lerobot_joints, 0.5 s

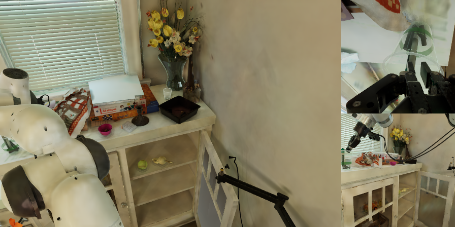R joints 2 44 9 -59 15 129 -65, 852 168 117, 39 37 -85, -87 45 -20, 16. Camera -123 -2 718, 67 -46 -58, -57 -82 0
{"j1.pos": 1.9, "j2.pos": 44.0, "j3.pos": 8.8, "j4.pos": -59.3, "j5.pos": 14.6, "j6.pos": 129.0, "j7.pos": -65.1, "grip.pos": 19}

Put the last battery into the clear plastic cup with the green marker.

{"j1.pos": 1.0, "j2.pos": 39.2, "j3.pos": 8.4, "j4.pos": -55.3, "j5.pos": 14.4, "j6.pos": 120.0, "j7.pos": -63.7, "grip.pos": 40}
